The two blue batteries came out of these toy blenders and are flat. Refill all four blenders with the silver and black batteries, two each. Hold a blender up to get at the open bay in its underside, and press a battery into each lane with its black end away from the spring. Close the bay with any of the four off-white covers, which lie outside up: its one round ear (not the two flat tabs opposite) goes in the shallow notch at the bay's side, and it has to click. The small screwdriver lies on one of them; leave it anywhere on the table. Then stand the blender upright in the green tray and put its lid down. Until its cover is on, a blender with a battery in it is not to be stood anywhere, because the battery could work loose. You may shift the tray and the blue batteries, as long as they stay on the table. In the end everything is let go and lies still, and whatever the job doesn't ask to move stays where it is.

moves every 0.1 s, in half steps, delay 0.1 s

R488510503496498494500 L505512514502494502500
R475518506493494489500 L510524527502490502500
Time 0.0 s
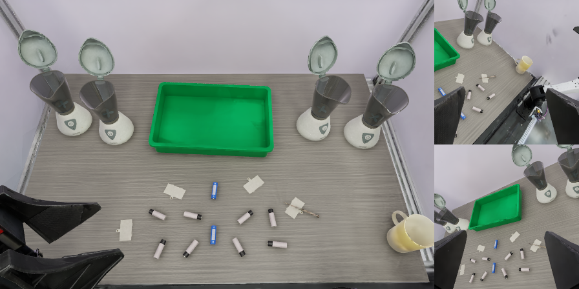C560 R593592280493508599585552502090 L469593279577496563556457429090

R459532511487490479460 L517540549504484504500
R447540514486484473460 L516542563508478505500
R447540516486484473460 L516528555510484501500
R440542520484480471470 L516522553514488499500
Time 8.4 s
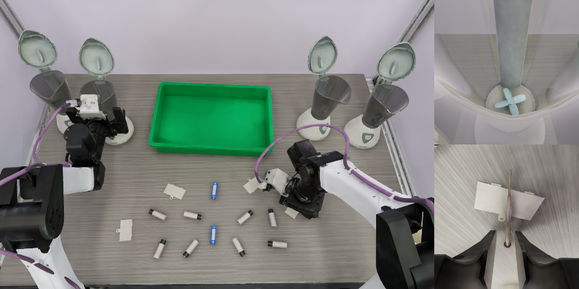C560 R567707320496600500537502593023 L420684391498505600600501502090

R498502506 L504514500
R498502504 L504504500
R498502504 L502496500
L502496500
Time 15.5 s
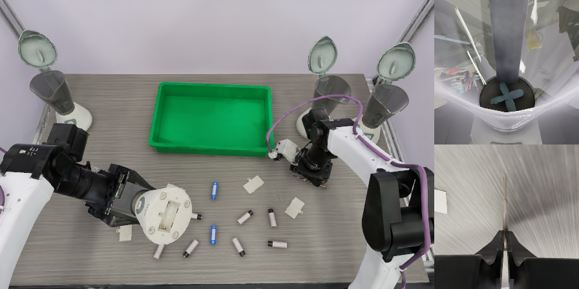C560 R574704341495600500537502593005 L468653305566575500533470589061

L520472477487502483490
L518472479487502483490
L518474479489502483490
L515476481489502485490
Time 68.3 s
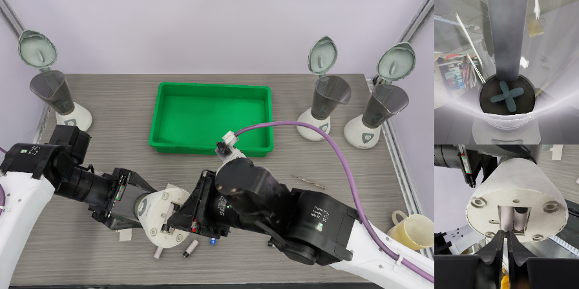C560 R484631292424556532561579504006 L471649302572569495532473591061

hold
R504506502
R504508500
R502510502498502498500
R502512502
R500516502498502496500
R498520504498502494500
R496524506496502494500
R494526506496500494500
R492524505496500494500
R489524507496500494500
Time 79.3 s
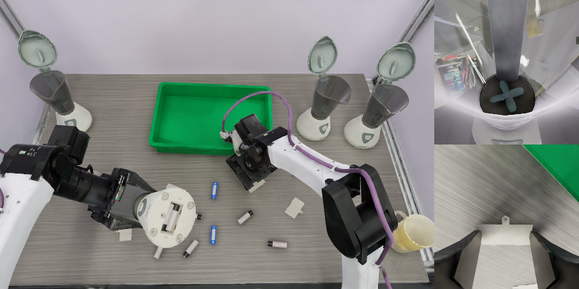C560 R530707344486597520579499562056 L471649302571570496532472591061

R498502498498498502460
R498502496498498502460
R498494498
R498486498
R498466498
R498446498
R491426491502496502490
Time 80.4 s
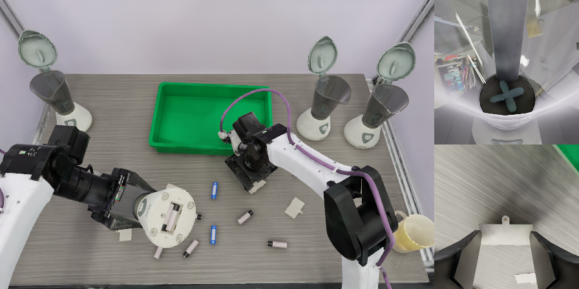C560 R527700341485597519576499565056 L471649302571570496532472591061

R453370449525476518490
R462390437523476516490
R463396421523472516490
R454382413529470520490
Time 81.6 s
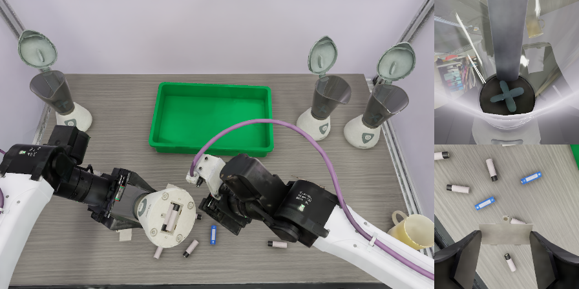C560 R507656305445574540546486588056 L471649302572570496532472591061

R468378436538480535490
R464378441536480537490
R453378449535480539490
R445370454535480541490
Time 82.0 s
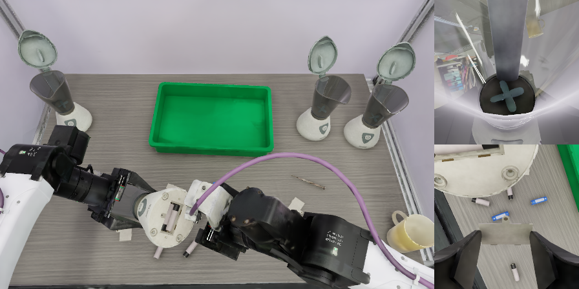C560 R501644294431561540536480591056 L471649302572570496532472591061

R446386472531484538490
R453400491526490534490
R459412507522496532490
R465422510518498527490
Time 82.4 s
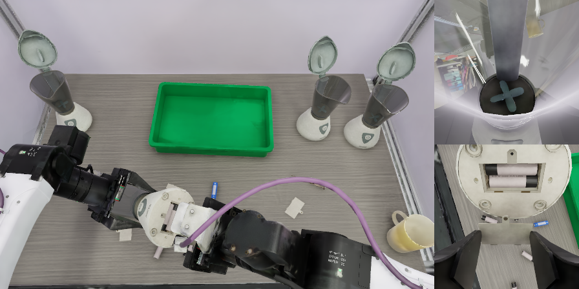C560 R493638290423551539530475592056 L471649302572570496532472591061

R468428506516498525490
R470432504514498523490
R474432504514498523490
R474432504512498523490
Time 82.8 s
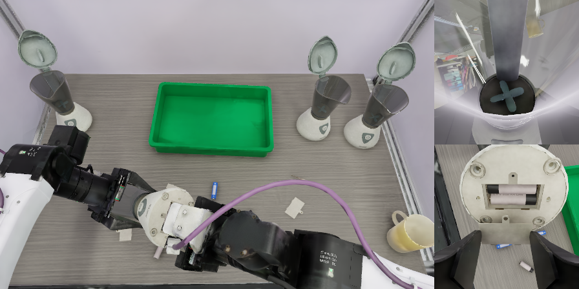C560 R489637290421547539529473592056 L471649302572570496532472591061

R476432502512498523490
R482434503513498521490
R486434501511498519490
R492436501511500519490
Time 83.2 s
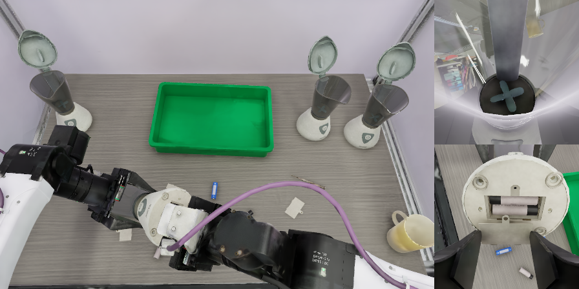C560 R487636290420545539529473592056 L471649302572570496532472591061

R492438501509500519490
R494436502509500519490
R494436502509500519490
R494440502509500519490
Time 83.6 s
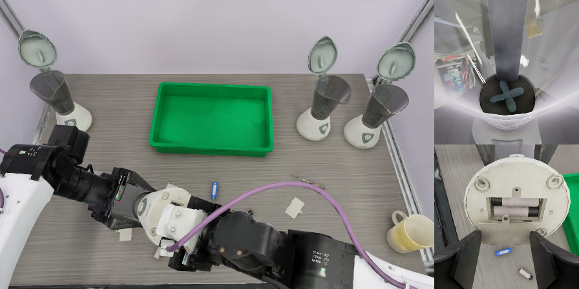C560 R487635290419545538528472592056 L471649303572570497531472591061

R496448504509500517490
R502470502505500508490
R508488499
R508498499
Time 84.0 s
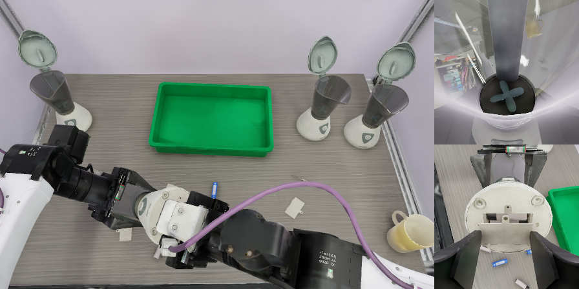C560 R485628291416536540531471591056 L471649303572570497531472591061

R506504498
R504508498
R502510498
R502512498
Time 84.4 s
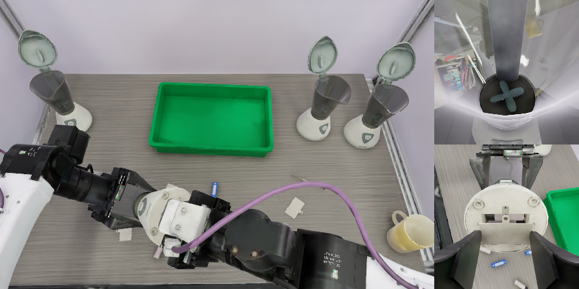C560 R486627291416535540531471590056 L471649302572570497531472591061

R502510498
R502510498
R502508498
R500506498
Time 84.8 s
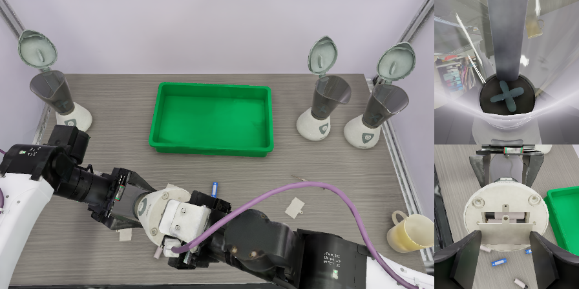C560 R486628290416537540531471591056 L471649302572570497531472591061

R500504500
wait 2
R494504502500500502490
R490508505500500504490
R490508505
R490508505
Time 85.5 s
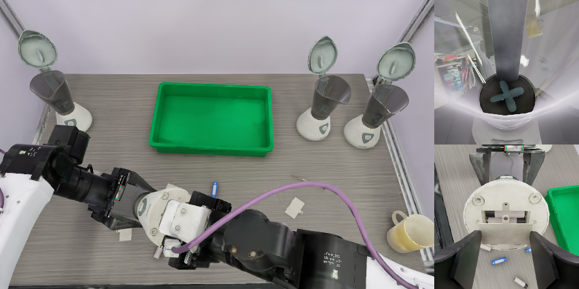C560 R486628290416537540531471591056 L471649302572570497532472591061

R492510503
R494512504
R494514504
R496514504
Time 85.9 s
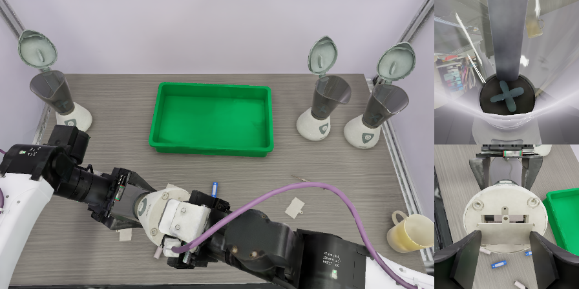C560 R485628291416535540531471590056 L471649302572570497532472591061

R498510502
R498506500
R498506500
R500504500
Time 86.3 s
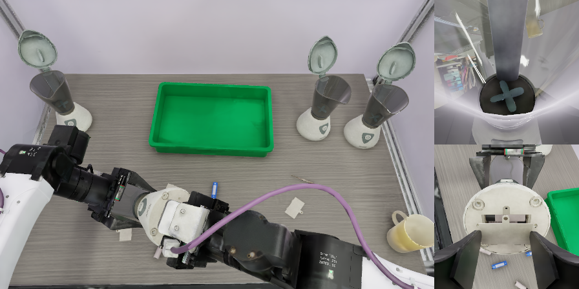C560 R485629291416535540531471590056 L471649302572570497532472591061

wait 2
R500504502
R500506504496500498490
R500504504
R502504504
hold
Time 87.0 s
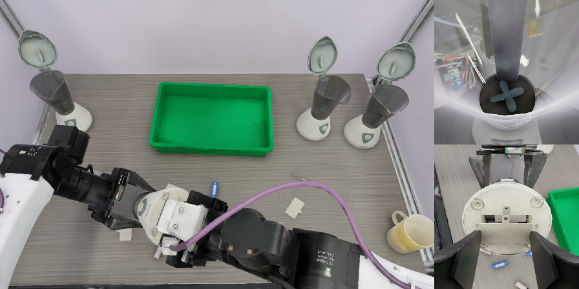C560 R485630291416536540530471591056 L471649302572570497532472591061

R504496498
R504496498
R504496500
R504496500
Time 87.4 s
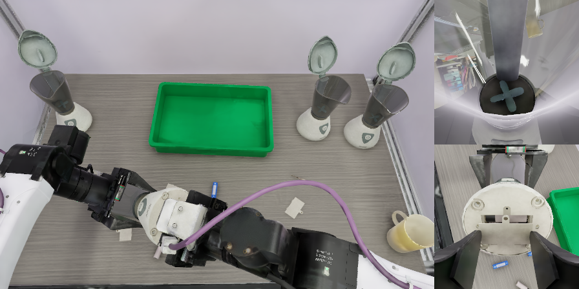C560 R485630291416537539530472591056 L471649302572570497532472591061

R504496500
R502494500
R502492500
R500490500
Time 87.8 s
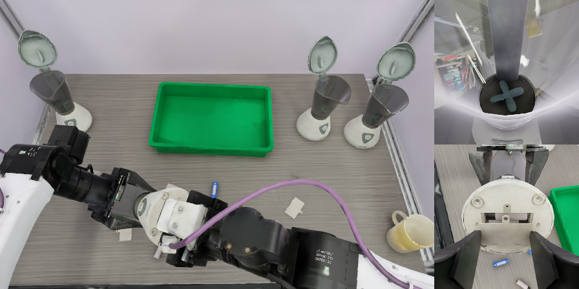C560 R485631291416538539530472591056 L471649302572570497532472591061

R500490500
R500490500
R500490500
R500490500
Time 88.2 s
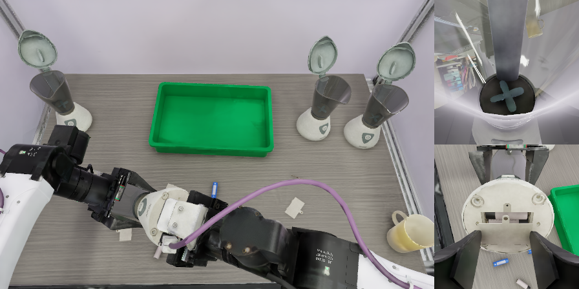C560 R485630291416538539530472591056 L471649302572570497532472591061

R500492500
R500494500
hold
hold
